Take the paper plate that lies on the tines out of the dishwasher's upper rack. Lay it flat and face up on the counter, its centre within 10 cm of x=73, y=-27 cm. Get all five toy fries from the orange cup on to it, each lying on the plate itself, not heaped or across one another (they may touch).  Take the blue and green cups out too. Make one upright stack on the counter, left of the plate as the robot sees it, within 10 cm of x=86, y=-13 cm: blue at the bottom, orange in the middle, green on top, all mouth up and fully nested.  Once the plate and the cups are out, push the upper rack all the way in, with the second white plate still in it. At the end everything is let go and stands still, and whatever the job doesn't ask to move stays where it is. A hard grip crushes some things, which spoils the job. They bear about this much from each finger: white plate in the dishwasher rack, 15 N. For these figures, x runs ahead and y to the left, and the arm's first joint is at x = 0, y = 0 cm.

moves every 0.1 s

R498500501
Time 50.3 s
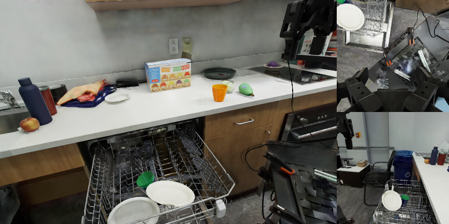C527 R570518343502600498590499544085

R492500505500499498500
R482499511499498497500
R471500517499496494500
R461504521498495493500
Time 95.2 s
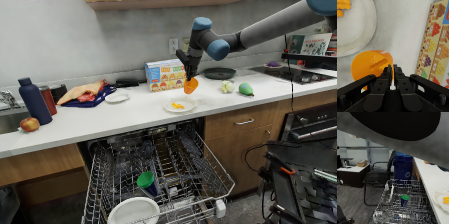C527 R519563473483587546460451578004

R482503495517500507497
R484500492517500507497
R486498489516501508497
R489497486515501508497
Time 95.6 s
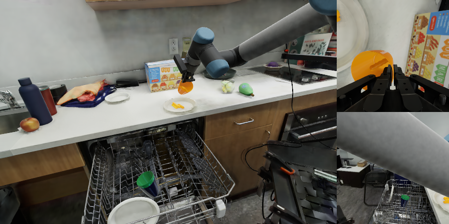C527 R513563470474574563466433566004

R492496485514501508497
R493494484513500507497
R495493484512500507497
R497493484510500506497
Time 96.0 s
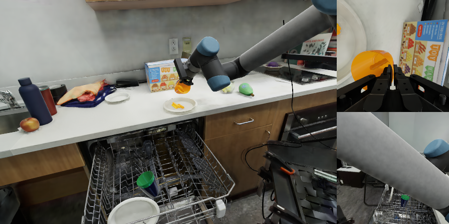C527 R510561464467560573473420554004

R499494485509501506497
R500494488507501504497
R501495491505501503497
R502498495503501501497
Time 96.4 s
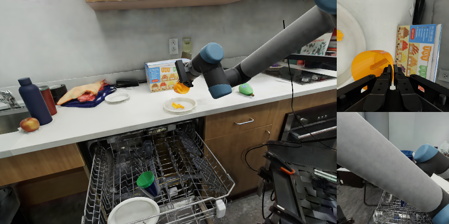C527 R509560460465553577478415548004

R502499498
hold
hold
hold
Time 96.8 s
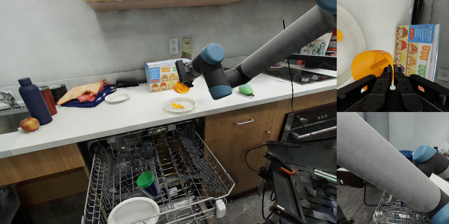C527 R510559460465552578478414547004

hold
hold
hold
R501503498504500502497
R502505496508500504497
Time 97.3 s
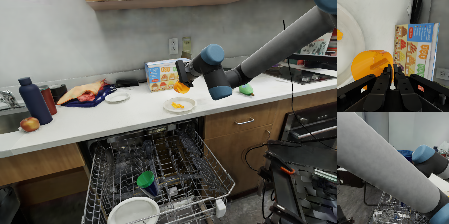C527 R510559459464549580479413544004

R502508494511500505497
R502508494511500505497
R502509494511500505497
R503509494510500505497
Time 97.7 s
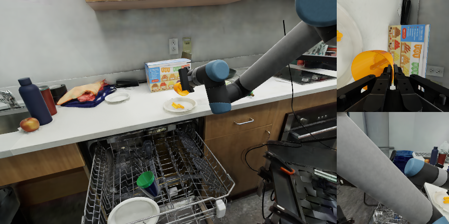C527 R511561457461535586486406532004

R502507496507500503497
R502506497506500502497
R501506497507500502497
R501506497505500502497
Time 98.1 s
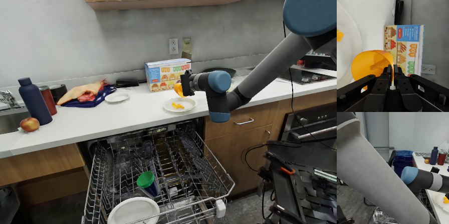C527 R511562456460525588490403523004

R501506497505500502497
R501505498505500502497
R501505497507500502497
R501504498506500502497
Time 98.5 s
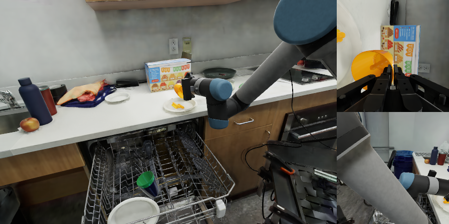C527 R512564455460518590493402516004

R501503498505500502497
R501503498505500503497
R501503498506500502497
R501503498506500502497
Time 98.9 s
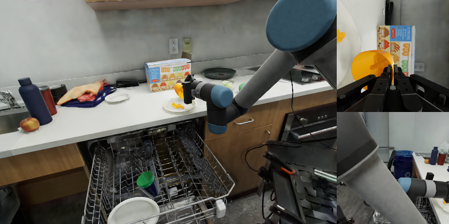C527 R512564454459510591496401509004

R501502499506500502497
R501502498505500503497
R500502499504500502497
R500502499503500501497
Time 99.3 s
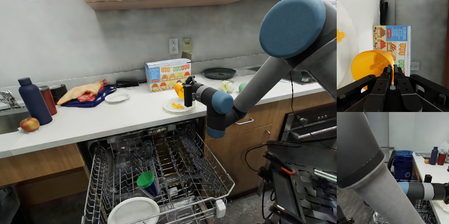C527 R513564453459503591499400503004

R500502499504500501497
R501502499505500502497
R500502499506500503497
R500502499506500502497
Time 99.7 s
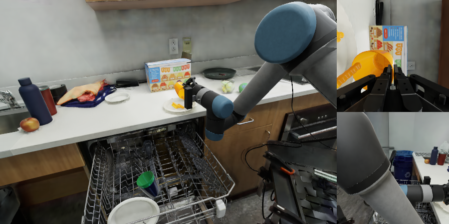C527 R513564452459496591502400497004

R501502498506500502497
R501502498506500502497
R501501498506500503497
R500502499506500502497
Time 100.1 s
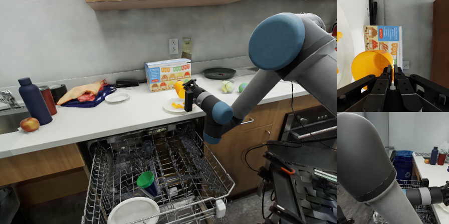C527 R513564452459488591505401489004

R501502499505500502497
R500502499503500501497
hold
hold
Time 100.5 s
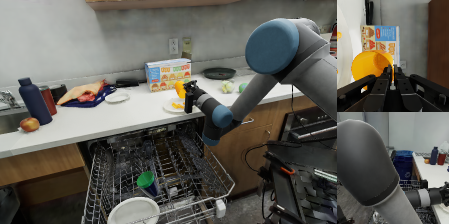C527 R514564451460484590506401486004

R500502501
R499502501
hold
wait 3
R500492500497500499497
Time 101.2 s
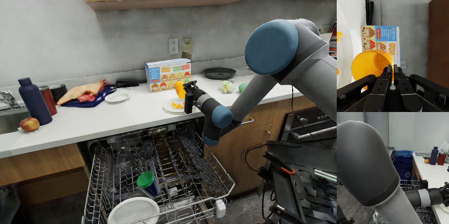C527 R513564451460485590506401486004

R501483500495500498497
R505472502490500495497
R508469503487500494497
R512466504483500493497
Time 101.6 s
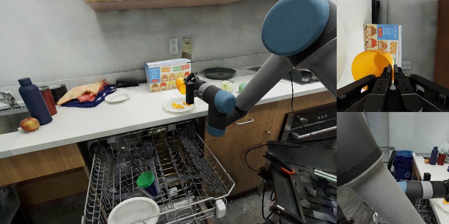C527 R515557452459500591500400499004

R513466504482499493497
R514466505482499492497
R514466505482499492497
R514467504482500492497
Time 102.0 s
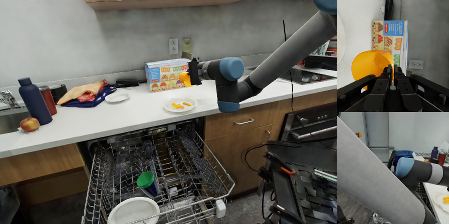C527 R520547454460525588489403523004

R514466503482500493497
R514467503482500493497
R514465504482500493497
R514465504482500492497
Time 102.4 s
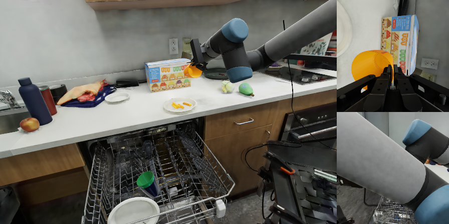C527 R525536456464549579479413545004

R514464504483500492497
R509475502489500495497
R504486500496500499497
R500496499
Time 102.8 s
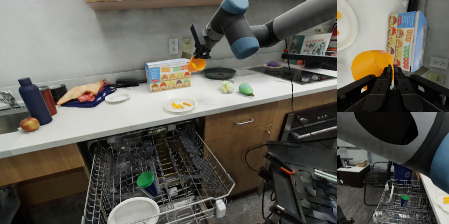C527 R528530456468561573474421555004

R500496499
R500496499
R500496499
R500497499
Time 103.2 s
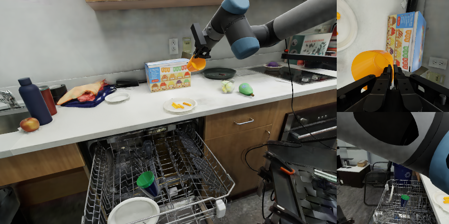C527 R528529456467560573475420555004

hold
hold
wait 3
R500502501499500499497
R501506505497500498497
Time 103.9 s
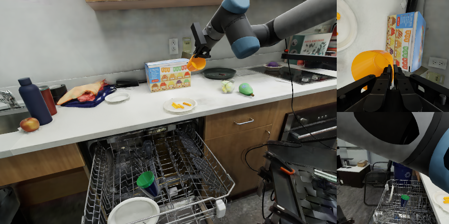C527 R528529456468561572474421555004

R502512509494500496497
R504520514491500494497
R506527517488500492497
R508533520486501491497
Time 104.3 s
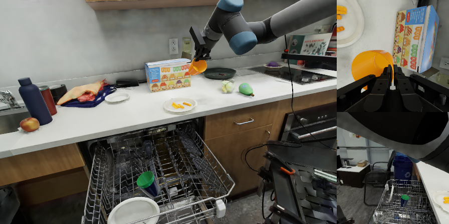C527 R530535461473571565469429564004

R510536520483501490497
R513539519481501490497
R517539517480500489497
R520540514479500489497
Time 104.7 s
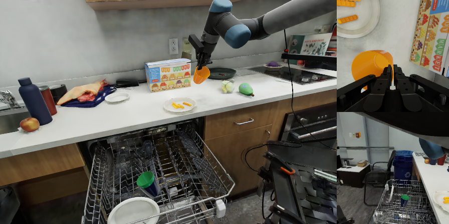C527 R535548467483587547462450578004

R522538511478500489497
R523536507477501490497
R524532503478501490497
R525529499478500491497
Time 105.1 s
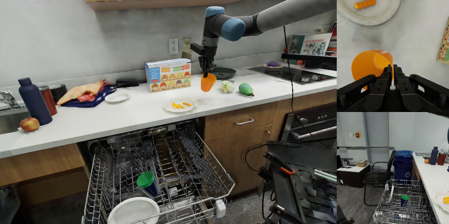C527 R543559469495598522458478588004

R525526496479500492497
R524522494480500493497
R521518493482501494497
R519514493484501495497
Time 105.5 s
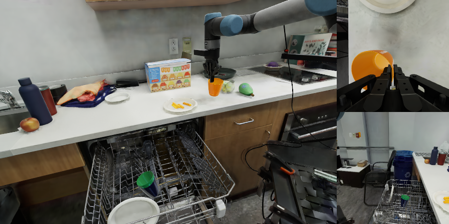C527 R552565466504600498458503591004

R516511494487501496497
R512509495490500497497
R507506497493500498497
R503505499497500499497
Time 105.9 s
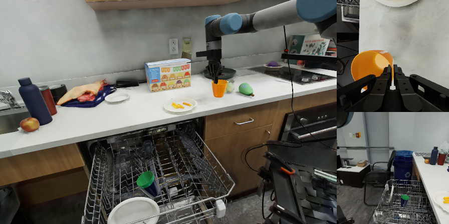C527 R556567465507599487459515590004

R500504500
R500504500
R500502500
R500502500
R500502500
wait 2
R500507500
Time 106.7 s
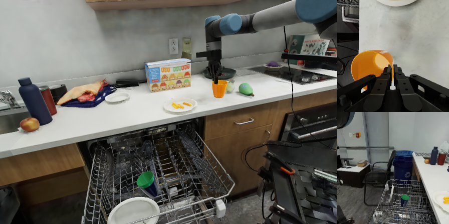C527 R556567465507599486459515590004

R500513500
R500512500
R500509500
R500506500
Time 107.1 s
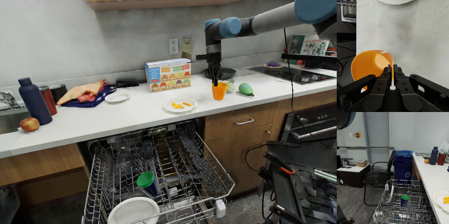C527 R556571465507599486459515590004

R500506500
R500505500
R500504500
R500503499
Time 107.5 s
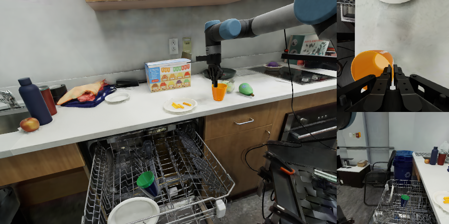C527 R556572465507599486459515590004

R500502499499500500523
R500502499499500500523
R500501500500500500522
R500500500500500500510
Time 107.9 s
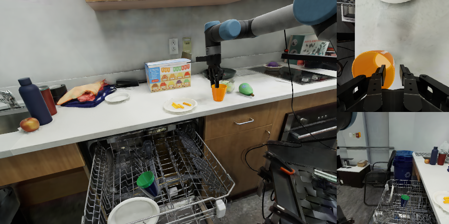C527 R556573465507599486459516590026

R500496501
R500492501
R499485502
R499481503
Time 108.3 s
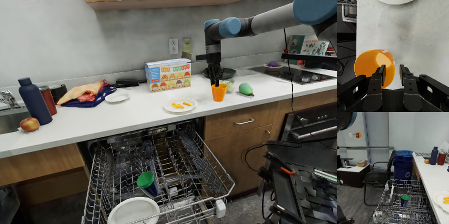C527 R555569465507599486459516590026

R499469503
R499463503
R499472502
R500486501
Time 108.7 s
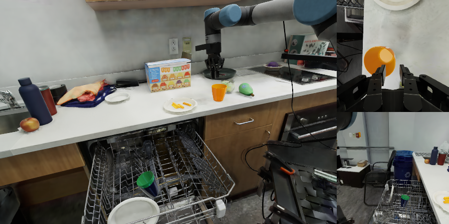C527 R555559466507599486459516590026

hold
hold
R500498500
R500498500
R500498500
R500498500
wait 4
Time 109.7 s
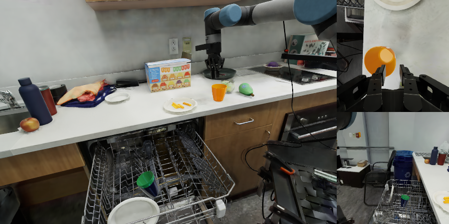C527 R555559466507599486459516590026

R498500500500498501500
R493501499501494501500
R485503496501488502500
R476505493501482503500
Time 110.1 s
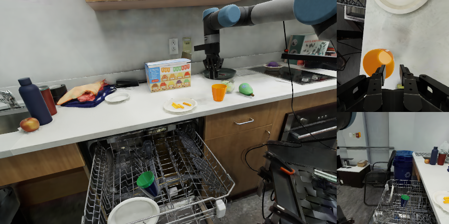C527 R552559465507599487451514586026

R470507491500476504500
R464510489501471504500
R459513486501467504500
R454515484501464504500
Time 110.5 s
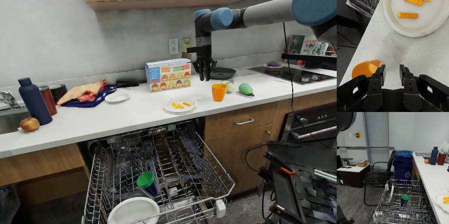C527 R539561461505599492423510563026

R452516482501462504500
R451517480501460504500
R451516478501460504500
R452517476501460503500
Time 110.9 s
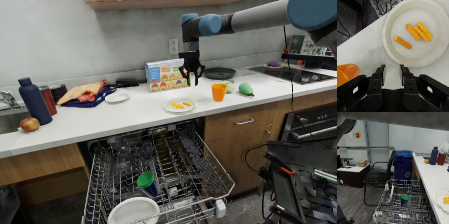C527 R523565454503600496402504519026

R454516476501462503500
R457516476501464503500
R461515477501468502500
R466514479501472502500
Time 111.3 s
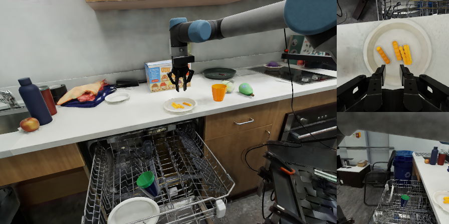C527 R508568446501600499403501476026

R472513482501477501500
R480512486500482501500
R487510490500489500500
R494508495500495500500
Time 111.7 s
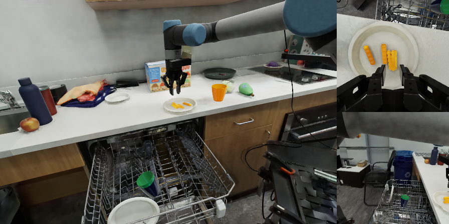C527 R501569442499600501410500457026

R497507498
R499507499
R500506499
R500506499
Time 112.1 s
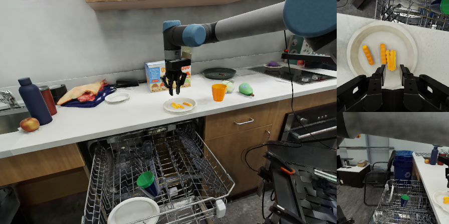C527 R501570442499600501410500456026

R500506499
R500504500
R500502500
hold
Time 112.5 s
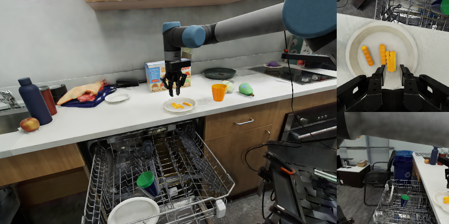C527 R501571441499600501410500456026

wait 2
R501507500
R501513500
R502517500
R502516501
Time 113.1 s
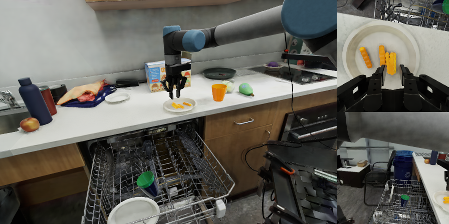C527 R501575441499600501410500456026

R502511501
R501510501
R501510501
R501512501
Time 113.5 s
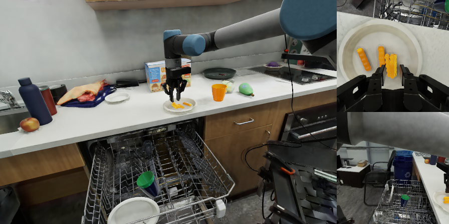C527 R501579441499600501410500456026

R501510501
R501509501
R501508501
R501507501
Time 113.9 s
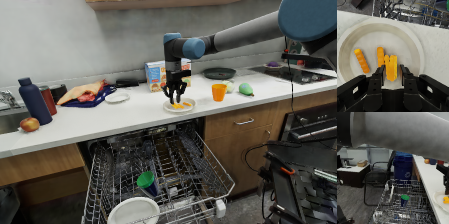C527 R501582441499600501410500456026

R501505501
R501503500
R502502500
R502502501500500500474
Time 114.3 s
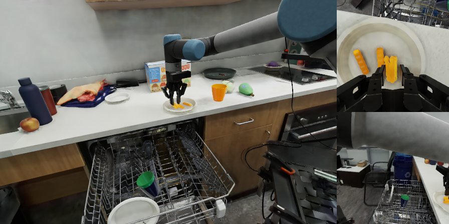C527 R501583441499600500410500456025

R501501501500500500474
R501500501500500500476
R501499501500500500491
R501500501500500500493
